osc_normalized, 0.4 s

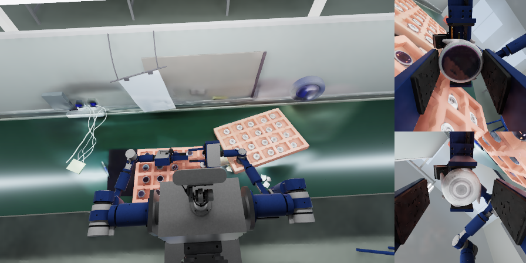R 375 35 144, 0 100 0, -71 0 -71, 61. L 374 66 142, -1 -100 1, -71 1 71, 41. Camera -169 10 1285, 53 -2 -85, -6 -100 -2

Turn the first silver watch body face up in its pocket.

[0.002, -0.135, 0.006, 0.000, 0.000, 0.000, -0.44, -0.021, -0.018, -0.069, 0.284, 0.101, 0.130, 0.35]
